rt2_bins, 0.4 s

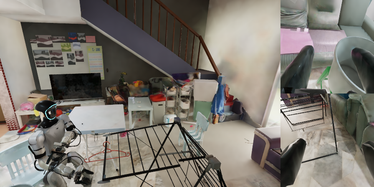R 389 -168 15, 95 10 -31, 7 -99 -10, 72. L 221 -258 213, 7 -96 -28, -97 -13 20, 49. Camera 880 -881 907, -15 94 -31, 99 16 0

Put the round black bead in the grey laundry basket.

0 128 128 128 128 128 128 0 175 204 102 132 154 185 97
